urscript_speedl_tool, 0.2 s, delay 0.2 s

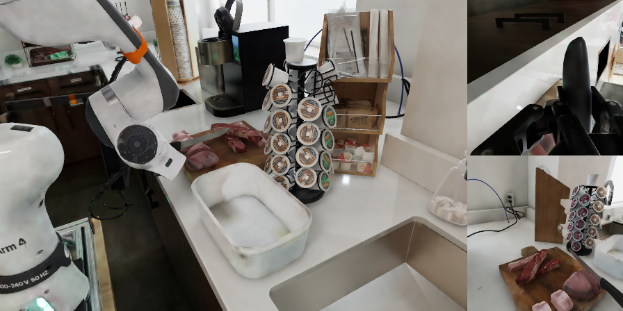R -261 413 765, -22 51 83, -14 -86 48, 28. Camera 512, -4 50 87, 100 8 0

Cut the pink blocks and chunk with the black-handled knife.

speedl(in_tool([-0.002, 0.006, 0.028, 0.00, 0.01, -0.04]), a=5)
rq_move(255)
